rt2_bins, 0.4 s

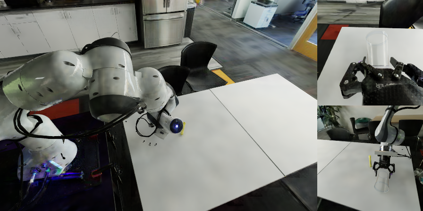R 519 147 37, -1 69 -72, 100 0 -1, 88. Camera 295 -441 849, 25 64 -72, 94 -35 1

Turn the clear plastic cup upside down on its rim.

0 128 128 128 128 128 128 0
